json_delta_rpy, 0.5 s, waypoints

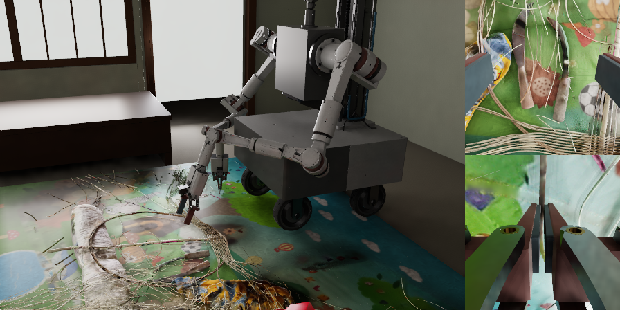R 297 -291 36, -9 -28 -95, 95 -31 0, 3. L 627 290 203, 37 3 -93, 7 -100 0, 77. Camera 941 1682 960, -32 -88 -34, -94 34 0

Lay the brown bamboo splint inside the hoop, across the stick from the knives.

{"right": {"position": {"x": 120.5, "y": 111.7, "z": 124.8}, "rotation": {"roll": 0.5, "pitch": -8.1, "yaw": 28.7}, "grip": 0.00}, "left": {"position": {"x": 0.0, "y": -0.2, "z": 0.0}, "grip": 1.00}}
